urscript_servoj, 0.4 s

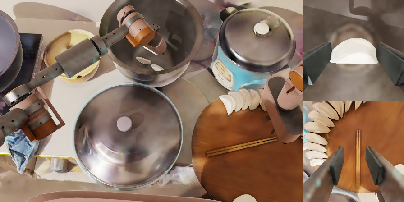R joints 140 -73 -115 -106 34 144 108, 370 -323 258, 5 -17 -98, -96 -28 0, 32. L joints -139 -106 145 -44 -25 67 -18, 668 29 155, 31 -20 -93, -53 -85 1, 61. Camera 60 -11 1066, 40 3 -91, 7 -100 0
servoj([2.4360, -1.2797, -2.0056, -1.8557, 0.5883, 2.5103, 1.8790]) # right
rq_move(150) # right
servoj([-2.4343, -1.8499, 2.5272, -0.7729, -0.4354, 1.1625, -0.3103]) # left
rq_move(55) # left

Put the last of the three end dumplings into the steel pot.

servoj([2.4324, -1.2832, -2.0092, -1.8594, 0.5875, 2.5100, 1.8807]) # right
rq_move(151) # right
servoj([-2.4016, -1.8898, 2.5609, -0.5547, -0.4685, 1.0268, -0.2276]) # left
rq_move(58) # left
